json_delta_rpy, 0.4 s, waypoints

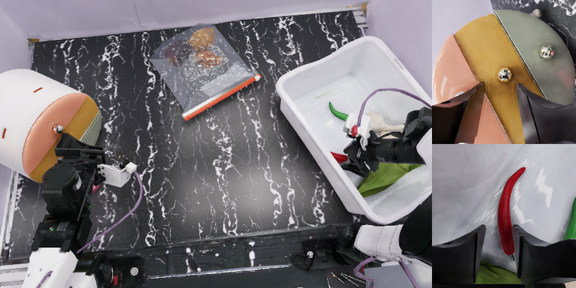R 234 -345 58, 32 62 -71, 88 -48 -2, 41. L 295 344 151, 90 10 -42, -43 24 -87, 51. Camera 17 10 825, 35 -2 -94, -9 -100 -1

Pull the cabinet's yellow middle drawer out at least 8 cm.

{"right": {"position": {"x": 10.5, "y": 9.2, "z": -32.8}, "rotation": {"roll": -0.6, "pitch": -1.3, "yaw": -0.9}, "grip": 0.48}, "left": {"position": {"x": 15.9, "y": -1.7, "z": -11.8}, "rotation": {"roll": -0.3, "pitch": 0.1, "yaw": -1.7}}}
